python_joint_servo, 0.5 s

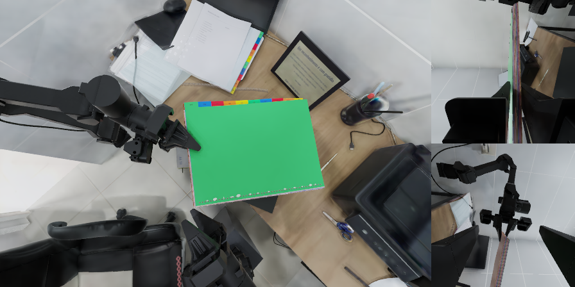R joints 63 15 32 -14 -19 -95, 51 -94 331, 15 99 5, -11 -3 99, 86. L joints -53 52 46 0 19 90, 161 7 337, 31 -94 -10, -7 9 -99, 7. Camera 137 -79 762, 14 14 -98, 70 -71 0
right.servo_j([1.095, 0.269, 0.557, -0.242, -0.331, -1.661])
right.gripper.move(0.086)
left.servo_j([-0.923, 0.915, 0.798, 0.004, 0.323, 1.567])
left.gripper.move(0.007)

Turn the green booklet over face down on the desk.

left.servo_j([-0.667, 1.017, 1.170, -0.458, 0.214, 1.563])
left.gripper.move(0.000)
